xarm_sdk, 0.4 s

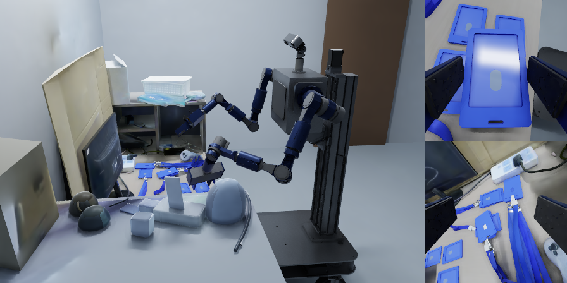R 589 -222 196, 78 24 -57, -6 -89 -45, 86. L 498 200 77, 10 -66 -74, -96 -25 9, 67. Camera 614 1772 869, -10 -93 -34, -99 11 0
right.set_servo_cartesian([589.5, -221.7, 195.6, -141.7, -43.0, -32.2])
right.set_gripper_position(848)
left.set_servo_cartesian([498.1, 199.6, 76.8, 173.3, -41.4, -71.1])
left.set_gripper_position(659)

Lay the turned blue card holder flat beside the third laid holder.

left.set_servo_cartesian([485.5, 216.8, 25.9, 178.7, -38.3, -79.1])
left.set_gripper_position(553)
